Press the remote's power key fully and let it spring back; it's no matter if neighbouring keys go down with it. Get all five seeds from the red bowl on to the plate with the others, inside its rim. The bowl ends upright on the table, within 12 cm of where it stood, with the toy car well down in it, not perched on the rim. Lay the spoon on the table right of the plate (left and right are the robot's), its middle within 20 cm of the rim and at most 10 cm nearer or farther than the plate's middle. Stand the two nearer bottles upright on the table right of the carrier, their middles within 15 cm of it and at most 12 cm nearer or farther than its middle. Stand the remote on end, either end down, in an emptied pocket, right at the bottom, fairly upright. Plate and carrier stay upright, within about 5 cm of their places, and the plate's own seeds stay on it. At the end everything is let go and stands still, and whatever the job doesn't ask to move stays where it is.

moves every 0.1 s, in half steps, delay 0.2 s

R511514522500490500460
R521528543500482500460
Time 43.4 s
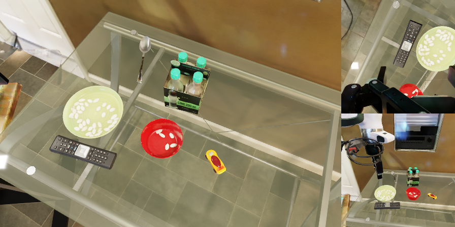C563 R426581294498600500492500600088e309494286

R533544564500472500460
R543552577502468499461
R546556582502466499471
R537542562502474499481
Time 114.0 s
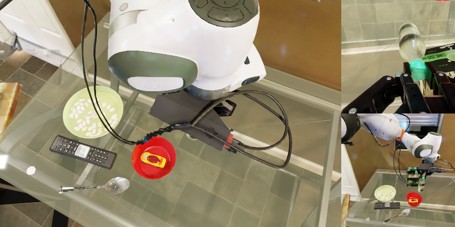C563 R517621315507598517413498549026e398519292

R526500508504500495490
R526500508504500495490
R526500508504502495490
R523500507
R519500505
R513500502
R508500502
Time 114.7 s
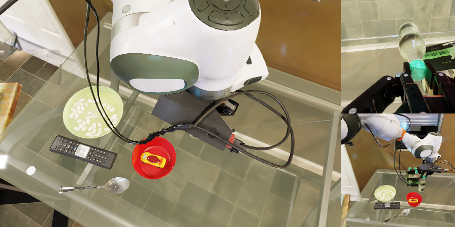C563 R519621316509598518413499549026e399520292

hold
hold
hold
R495500499
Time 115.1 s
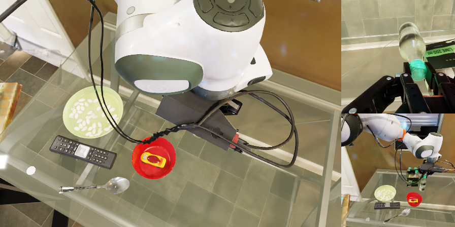C563 R521621316510598519413500549026e400521292

R495500499
R495500499
R495500499
R495500499
R495500499
R495500499
R495500499498500501518
R495500499498500501518
R495500499498500501518
R495500499498500501510
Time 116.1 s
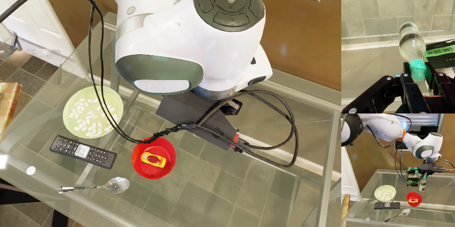C563 R521621316510598519413500549029e400521292

R495500499
R495500499
R495500499
R495500499
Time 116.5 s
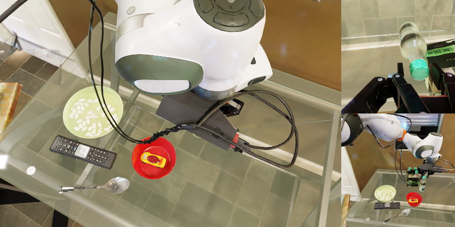C563 R521621316510598519413500549043e400521292

R495500499
R495500499
R496500498
hold
R497472499
R497448499
R494410510
R493382520
R485402546
R478436569
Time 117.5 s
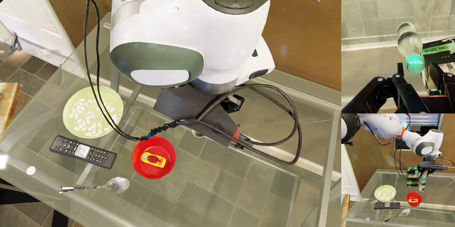C563 R520614316509598518413499549043e398519292

R473472579
R468504587
R465518586
R469520581
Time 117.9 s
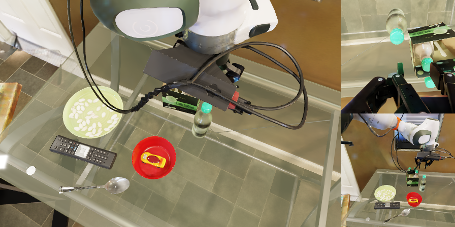C563 R516603326509598518413499549043e393515295

R471518580
R475516575501502495500
R478514569501502495500
R484510556503502493500
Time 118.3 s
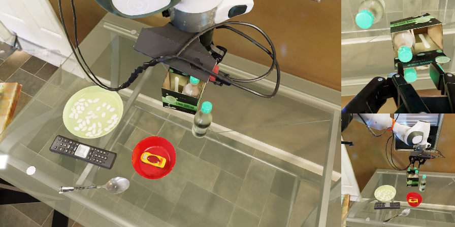C563 R510606339507598517413497549043e392514299

R489510544502502492500
R494510534500502493500
R498510527500500493500
R500508523501500495500
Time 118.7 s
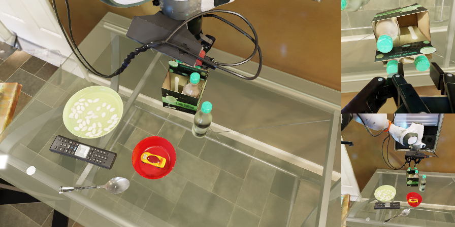C563 R506609348507598518413497549043e391513301

R502506522503500493500
R504506519503502493500
R505506520503502493500
R503506521501502495500
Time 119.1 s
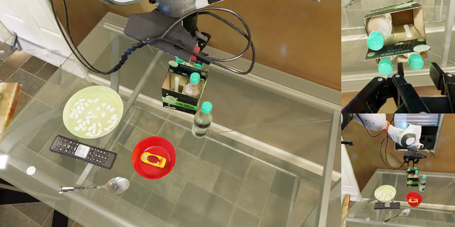C563 R504610351507598517413498548043e390513302

R504504519501502495500
R508502514501502495500
R511502510503502493500
R513500506502500492500
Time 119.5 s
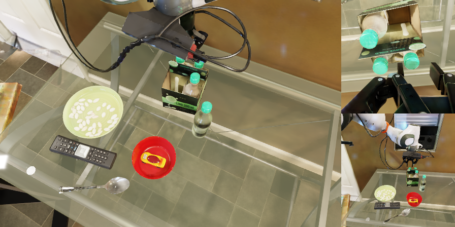C563 R503611353507598517413497549043e390513303

R512500504503500493500
R512500504501500495500
R509500504
R507500503
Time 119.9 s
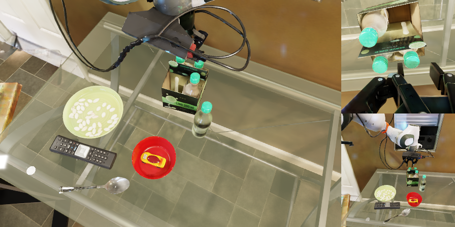C563 R504611354508598518413498549043e390513303

R504500502
hold
hold
hold
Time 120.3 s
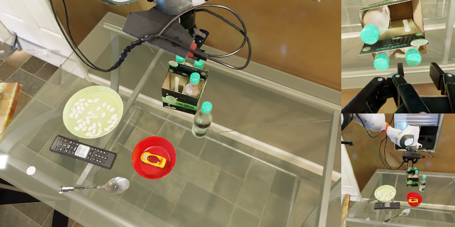C563 R504611354510598518413499549043e390513303

R501520497
R501540497
R501550497
R503554498
R504544500
R507532500
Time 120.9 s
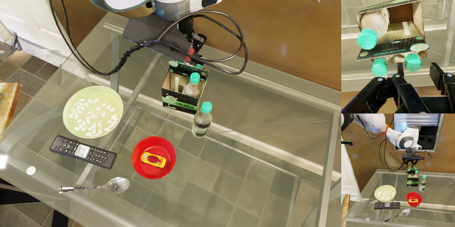C563 R504615354510598518413500549043e390513303

R507518500
R507510500
R507506500
R505504501
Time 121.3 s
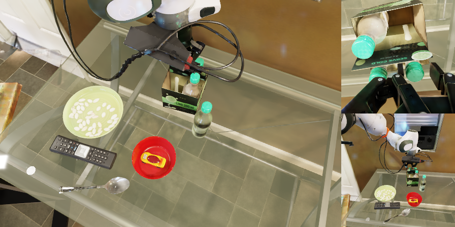C563 R504619354509598518413499550043e392515304

R505504501502500499460
R505506501502500499460
R505506501502500499460
R503504501500500500470
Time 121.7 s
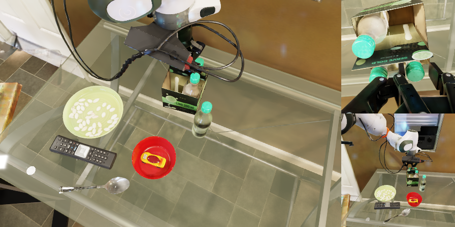C563 R504620354510598518413500550036e392515304

R503504501500498500475
R503504501500498500475
R503504501500498500475
hold
hold
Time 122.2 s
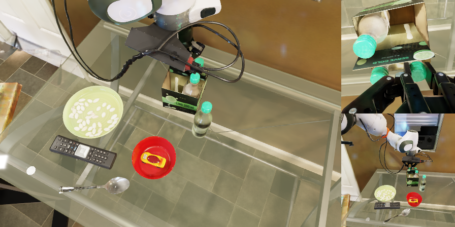C563 R504620354510598518413500550026e392515303

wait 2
R500482500
R497460499
R496428500
R495396499
R493362497
R488340496
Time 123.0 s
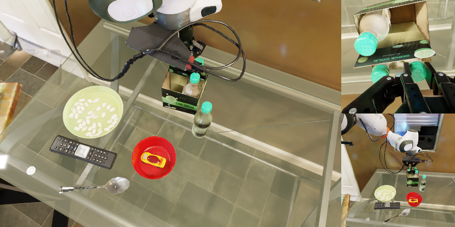C563 R505618354511598518413500549026e391514303

R487330494
R484330493
R483344494
R481360495499506503490
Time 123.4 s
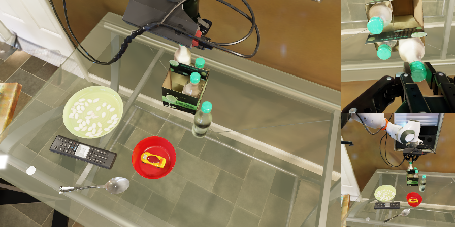C563 R506602355511598519412500548026e388511302

R460382507499506503490
R438400521498506504490
R413414515498506504490
R394422502498506504490
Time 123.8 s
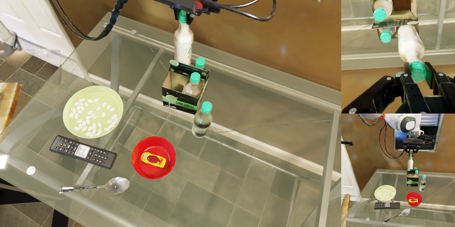C563 R505586356511597519412500547026e385508301

R390430487497506502490
R400446450497506502490
R413462421497506502490
R428474399498506501490
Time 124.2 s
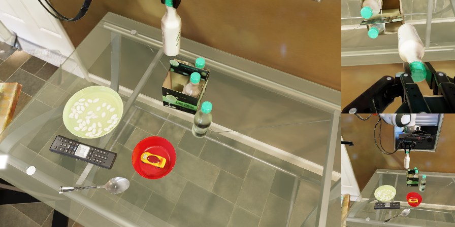C563 R496578358510598519412500547026e378503300

R444478410
R461488411
R473494416
R481500414
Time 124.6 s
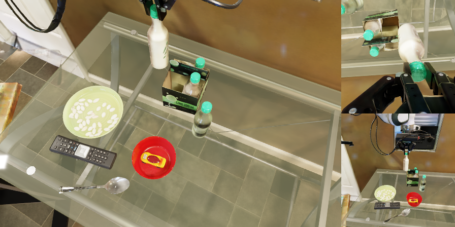C563 R490578346509598516412500548026e371499297

R482496431506502499490
R495500438506502499490
R507506442505502497490
R521514441505502497490
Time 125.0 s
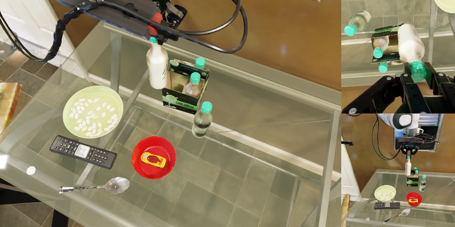C563 R490582334508598516412500548026e370498294

R520510455505504497490
R527522459505504497490
R533530462505502497490
R538536459508502498490
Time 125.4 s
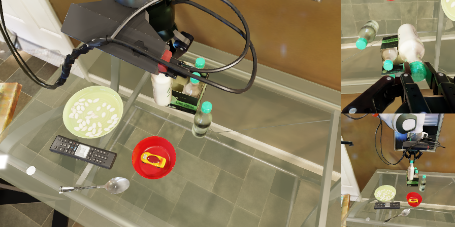C563 R493587325509598515413500548026e372499292

R532524467508502498490
R530532475505502497490
R526540485505502497490
R523550491505502497490
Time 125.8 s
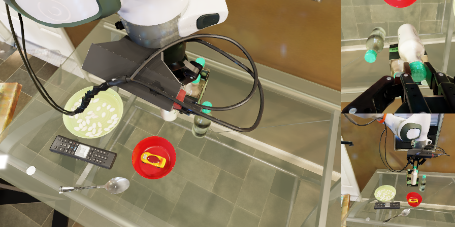C563 R498597318508598516412500548026e377501292

R518536494505504497490
R511538496505504497490
R504532500505504497490
R501528502505502497490
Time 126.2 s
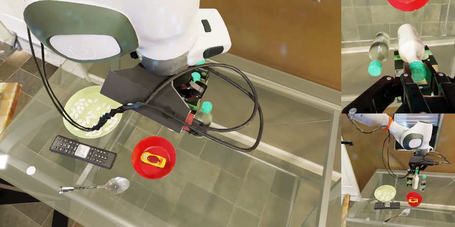C563 R501608316508598516412499548026e382505291

R497522502505502497490
R497514502505504497490
R497506502505504497490
R497498502505504497490
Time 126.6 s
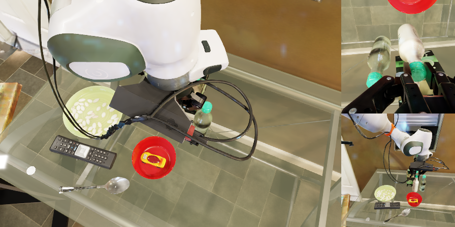C563 R501617316508598516412499548026e386507292

R497492502504504495490
R495490503504502495490
R494494501
R492500502
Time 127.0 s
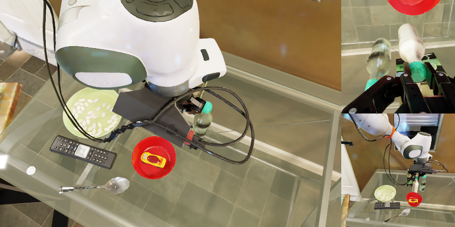C563 R502620316508598517412499548026e387508292

R492504502
R492504502
R491504501
R491504501
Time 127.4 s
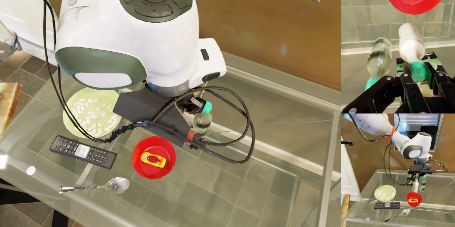C563 R502620316509598517412500548026e387508292

R491504501
R489504502
R489504502
R489504502
R489504502
R489504502
R489504502
R489504502
R489504502
R489504502
R489504502504504500518
R489504502504504500518
R489504502504504500518
R491500501503504498511
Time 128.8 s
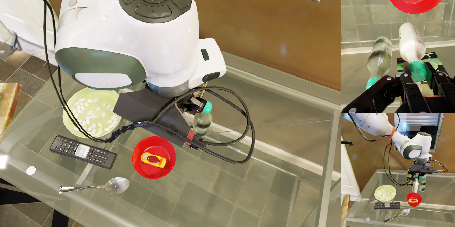C563 R502620316509598517412500548026e387508292

R493492500
R493486500
R493484500
R492484498
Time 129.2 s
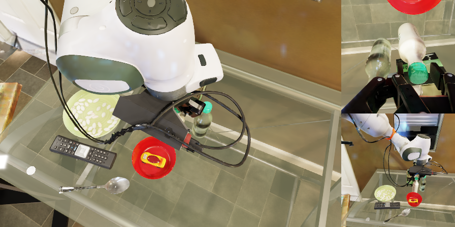C563 R502622316510598518413500549044e387509292

R493488497
R493494497
R495498499
hold
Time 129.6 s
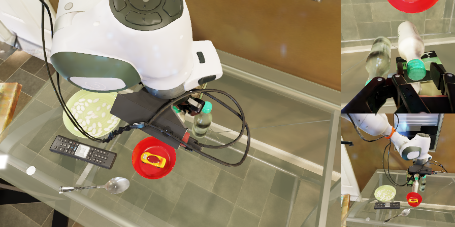C563 R501620316511598519413500550044e386508292

R500476500
R501448502
R496406500499502503500
R486374499499504505500
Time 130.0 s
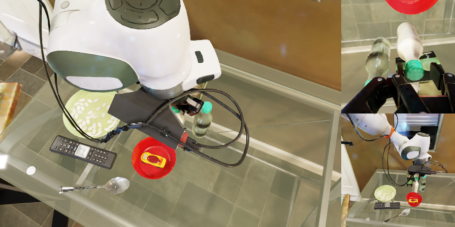C563 R501619316511598519413501550044e385507292

R457394495497518507500
R432428492496532509500
R427468490494532510500
R414508488493534511500
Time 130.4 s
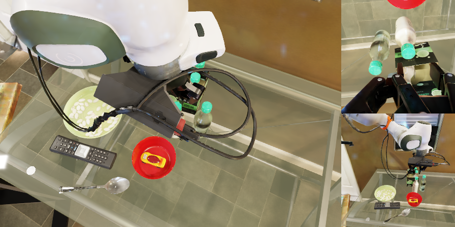C563 R499604316512597519415500553044e378502291

R410530486492536510500
R417538486491536508500
R419540485491538505500
R416538485491540505500
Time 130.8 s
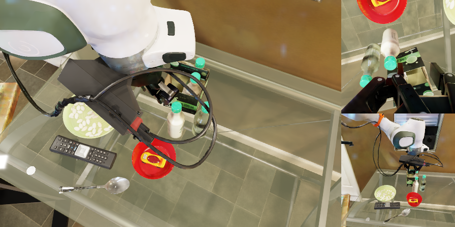C563 R489603315510598518423496564044e370498291

R424532485492536502500
R422532486492538502460
R419532485492538502460
R426528488492536502460
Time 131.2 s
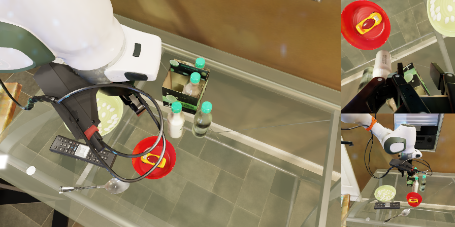C563 R475611314508599514438494578042e363495290

R423528488492538502469
R423530488494538501479
R428528489494536501489
R427528490494536501500
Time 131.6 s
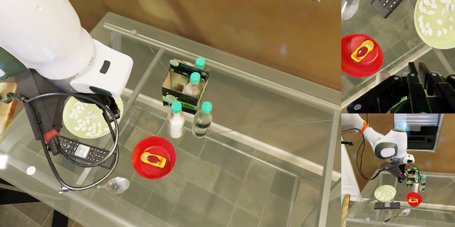C563 R463616312507599511453494588006e356493290

R425530491492538502500
R430526493494536501500
R429528494493536500500
R427528495493538500500
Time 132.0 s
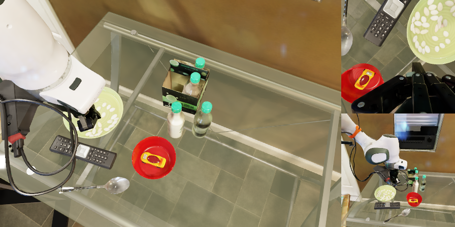C563 R450622310505600508470494595000e350491289

R431526494493536500500
R429526494494536501500
R428526492492538502500
R437524491494534501500
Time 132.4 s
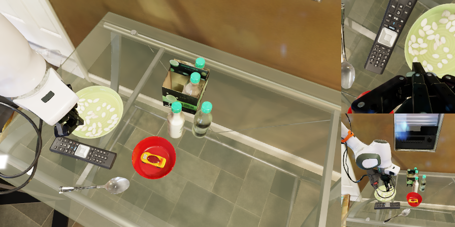C563 R438628309504600506488495599000e345490289

R441526491493534500500
R450526490493532500500
R457524491493530500500
R466520490493526500500
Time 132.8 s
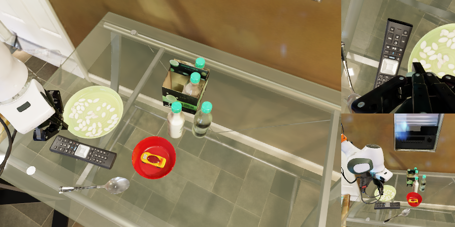C563 R426634308501600504505496600000e340490288

R484510493495518499500
R494510494495516499500
R502510496495516499500
R505512497495514499500
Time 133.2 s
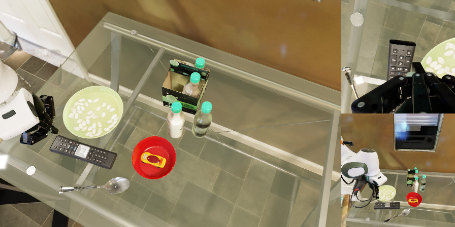C563 R419638307500600503517497599000e338490289

R505514497496512498500
R506516499496512498500
R506518499495512499500
R507520500496512500500
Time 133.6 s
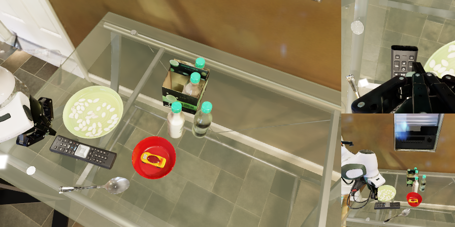C563 R417639306500600502523498597000e338490289

R511518503496508500500
R515514502496506500500
R517508501
R520506502
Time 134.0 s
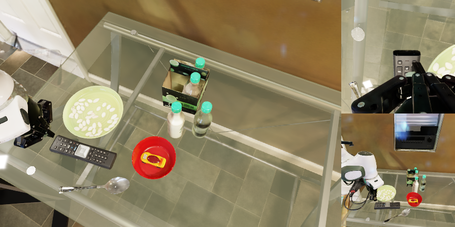C563 R415641306500600502527498596000e339490289

R520504502
R520504502
R518504503
R516502504
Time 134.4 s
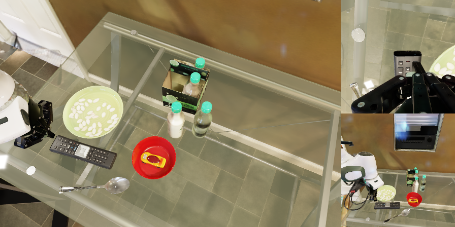C563 R415642306500600501528499596000e340490290

R514502503
R508500502
hold
hold
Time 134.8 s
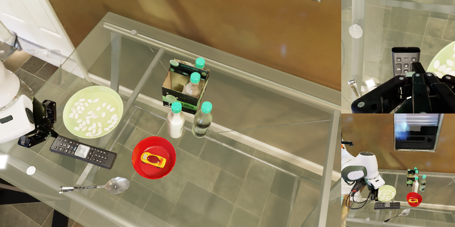C563 R417642306500600500529500596000e342490290

hold
R497498499
R497498499
R497498499
R497498499
R497498499
R497498499
R497498499
R495512499
R495524499
R495534499
R496538500
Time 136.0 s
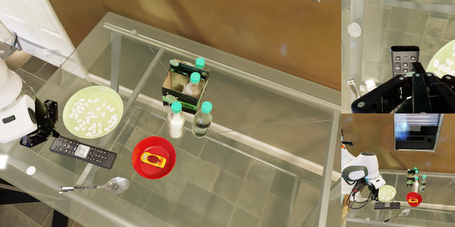C563 R418643306500600500528500596000e344490290

R496538500
R498534501
R500530500
R500528500
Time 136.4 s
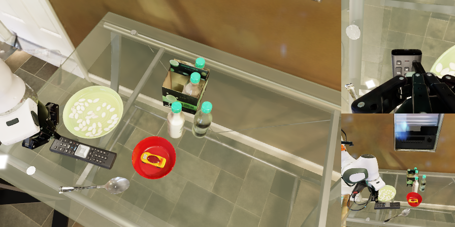C563 R417646306499600499528501596000e348491291

R500528500
R501524502
R501520502
R503514501
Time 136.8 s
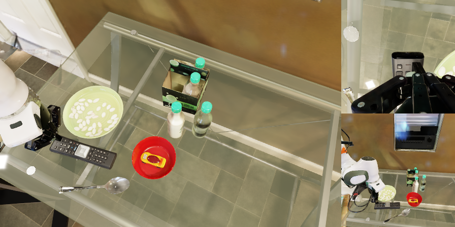C563 R417649306499600499528501596000e351491291

R503510501
R503508501
R503508501
R503508501
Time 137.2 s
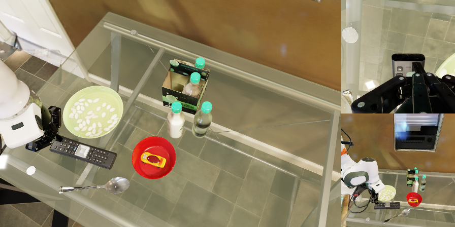C563 R417650306499600499528501596000e353492291

R501508502
R500506500
R498506501
R498506501
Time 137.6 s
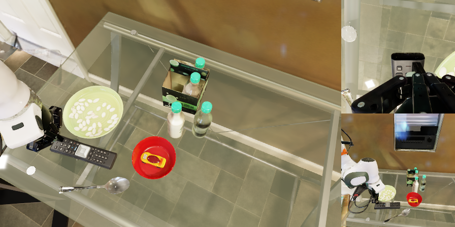C563 R417650306500600500528500596000e353492291

R497506499
R497506499
R497506499
R497492499
R496478498
R488464488501500502540
R481452479501500502540
R481452479501498502540
R480458482500498500540
